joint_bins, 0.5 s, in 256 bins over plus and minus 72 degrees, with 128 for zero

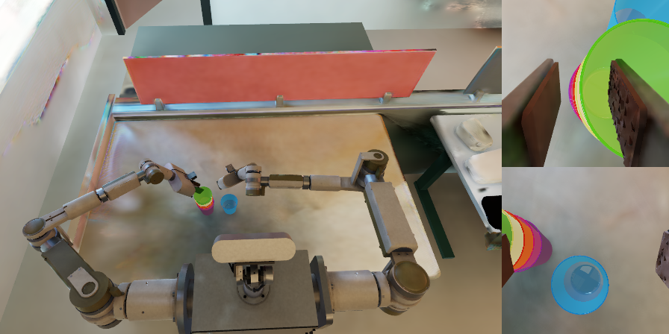R joints -10 88 -88 -122 -68 -120, 516 77 218, 37 34 -86, 52 -85 -11, 84. L joints 11 41 -103 -94 55 9, 508 211 173, 14 -50 -86, -87 -48 14, 27. Camera -141 16 1335, 54 -3 -84, -4 -100 1

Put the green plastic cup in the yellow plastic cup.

128 128 128 128 128 128 255 116 119 122 117 136 130 254
